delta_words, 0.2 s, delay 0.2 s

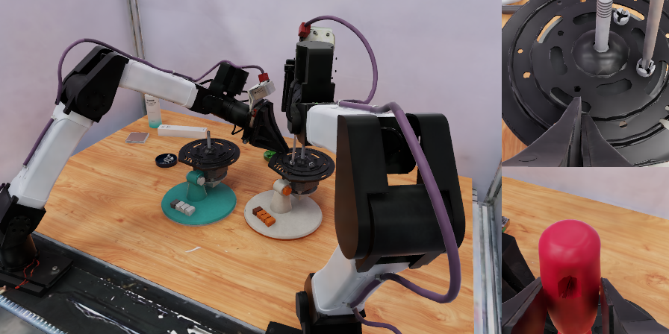R 106 284 753, 5 6 100, 100 4 -6, 28. L 77 431 798, 87 22 -44, -45 0 -89, 0. Camera 585, 0 52 85, 100 -1 0

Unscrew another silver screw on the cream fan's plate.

R left 9 down 11 near 8 tipnear 1 ccw 25 close 28 L right 0
